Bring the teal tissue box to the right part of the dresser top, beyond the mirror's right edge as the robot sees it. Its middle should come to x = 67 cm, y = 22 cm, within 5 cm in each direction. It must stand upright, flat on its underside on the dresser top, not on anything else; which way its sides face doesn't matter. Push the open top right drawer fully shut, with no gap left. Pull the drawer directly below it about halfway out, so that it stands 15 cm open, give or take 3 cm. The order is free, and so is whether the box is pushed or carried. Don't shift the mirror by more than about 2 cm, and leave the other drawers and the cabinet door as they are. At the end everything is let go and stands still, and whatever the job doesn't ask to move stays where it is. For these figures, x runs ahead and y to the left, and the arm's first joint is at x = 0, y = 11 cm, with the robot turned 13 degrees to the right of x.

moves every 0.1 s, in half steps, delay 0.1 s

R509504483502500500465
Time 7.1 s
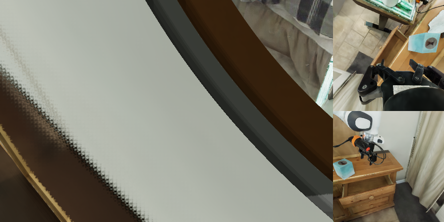C549 R518644454504597476477478405087e621550421

R519506463504500502465
R532510440508500505468
R542510421510502507478
R546508415511504509488
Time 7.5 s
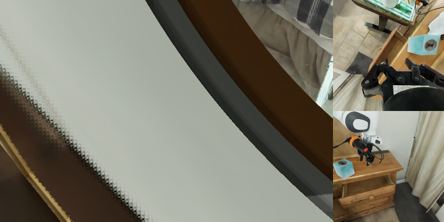C549 R520646450505597477478479405059e624551420

R550508413511504509500
R552508414511504511500
R555510412511506511500
R541506435507506511500
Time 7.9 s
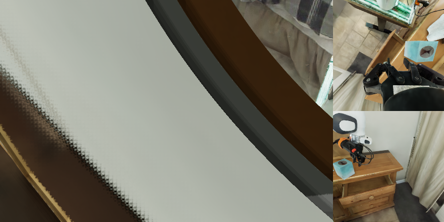C549 R526648437504598483479484404052e635553415

R541508433507506511500
R539508431507506511500
R544512419507506511500
R533508436507504511500
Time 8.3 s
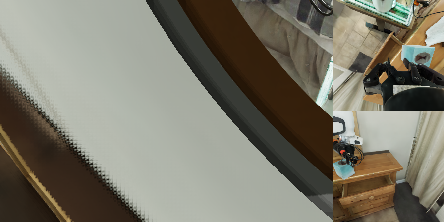C549 R532650427501599487479487403052e645557411

R537508434507504511500
R539510431507506511500
R544512419507506511500
R533508438505506510500
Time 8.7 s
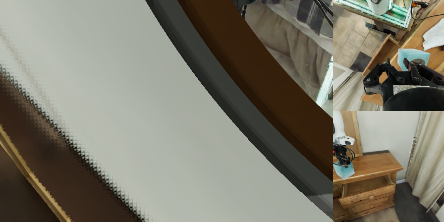C549 R537651417499600490480490403052e654561409

R535510438507504511500
R535514434507506511500
R540518423509506511500
R530514440507504509500
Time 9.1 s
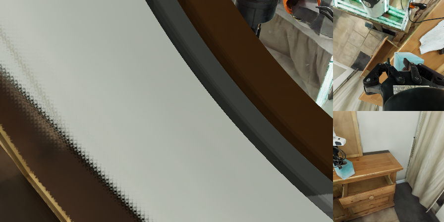C549 R543653407497600494480494402052e662566409

R528524442507504511500
R524534442507506513500
R527546432509506513500
R521564437509504511500
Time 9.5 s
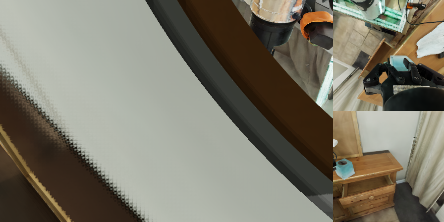C549 R547657398494600499480498402052e668571410

R512574447505504508500e502502496
R503578460502504506500e483488489
R500562474
R493556481
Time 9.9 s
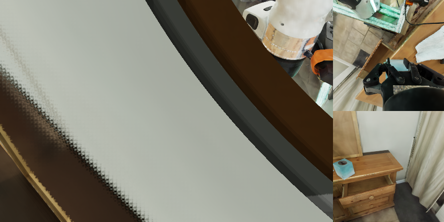C549 R549667390490599503480501402052e669572411

R489550485
R489548487
R489544489
R491538491
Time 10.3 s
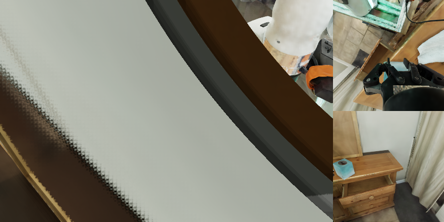C549 R548674389489599503480501402052e665568410

R491530491
R490526493e472486476
R490524495e476488472
R490524497
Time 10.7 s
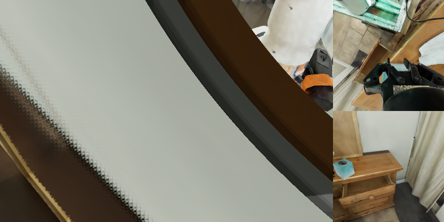C549 R548678388490599502479500402052e661565409

R490520499
R492516499
R492510499
R494506500
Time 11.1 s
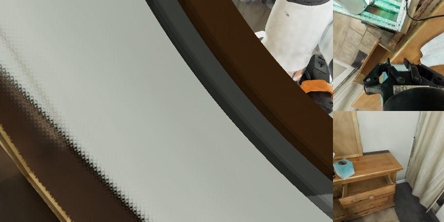C549 R547681388490599503478501402052e658564407

R494504500
R494502500
R494502500
R494502502
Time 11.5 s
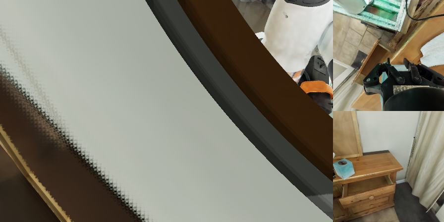C549 R547681387490599502478500403052e658564407

R496500502
hold
hold
hold
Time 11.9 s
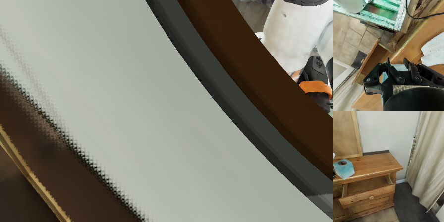C549 R546681388490599502477500403052e658564406

hold
hold
R480504501502500506500
R462508503503500512500
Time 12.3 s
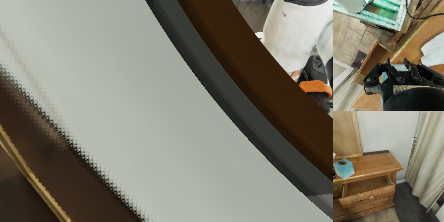C549 R546681388489599502478500402052e657563405

R449510506503500512500
R447510508504500506500
R435508509502506502500
R423504506500512498500
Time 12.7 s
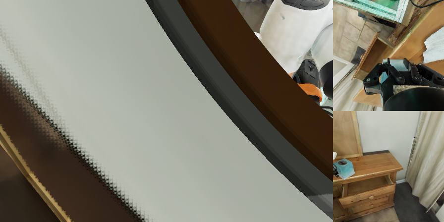C549 R539682389482598504477500403052e652561403

R409502509500516498500
R401504509500520496500
R419504504500520496500
R419506504500520496500e390476492
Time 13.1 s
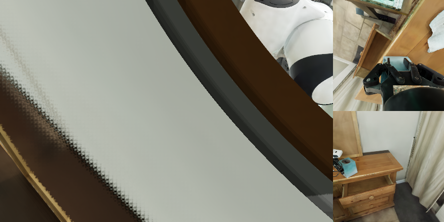C549 R527682392482598505471500404052e639557398

R415504508500522498500
R429502507502518498500
R425500513500520498500
R419500516500520498500
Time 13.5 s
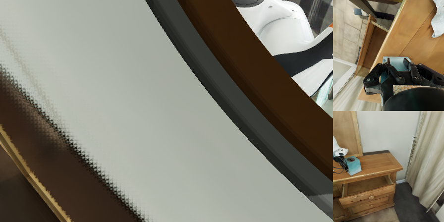C549 R516682394484598506463500407052e625555397

R431500515500518500500
R424500519500518500500
R420502522500518500500
R433500517500516498500
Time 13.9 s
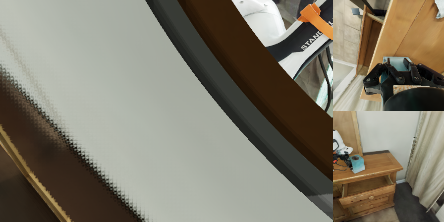C549 R506682398484598508456500410052e613553400

R426500521498516498500
R420500524498516500500
R434500519500514500500
R430500523498514498500
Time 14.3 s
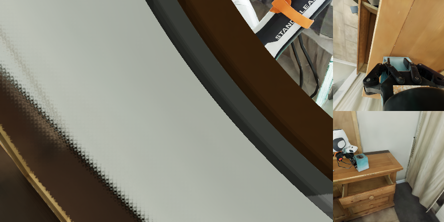C549 R495683402484598510451501413052e602553408

R426500527496514498500
R438500522496514498500
R432502529494514496500
R429506537496514494500
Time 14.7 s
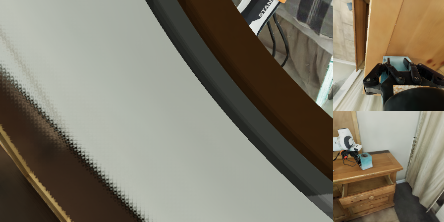C549 R485682407483598510448499415052e591554426

R444506530500510494500
R440508532502510496500
R437510538506508496500
R445508534508508497500
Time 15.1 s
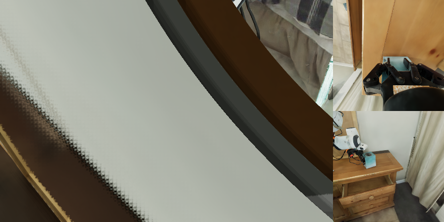C549 R476681412484599506445497417052e584559438

R445508534508508497500
R452508533508508497500
R454508531508506497500
R464510525508506497500
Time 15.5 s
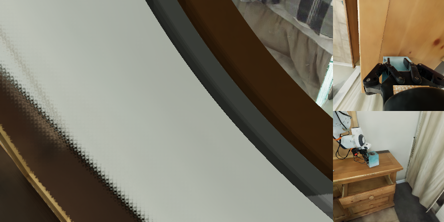C549 R468681417484599506443496418052e578562443

R470510522508504497500
R474510520508504497500
R478508521510502497500
R480508521510502497500
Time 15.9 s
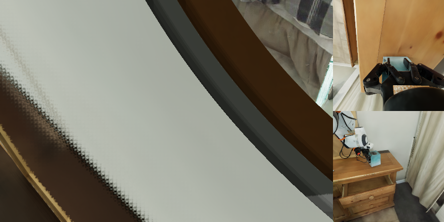C549 R463682420485599506442496419052e575565446

R483508519510502497500
R483508519510500497500
R483508519510500497500
R487508515512500497500
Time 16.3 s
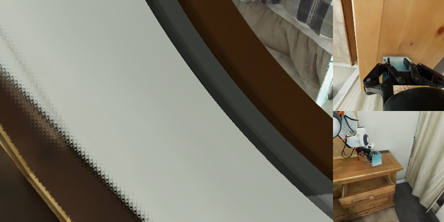C549 R461682421485599505441495420052e574566447

R493508514512500497500
R497508510512498497500
R499508508512498497500
R499508508510500497500
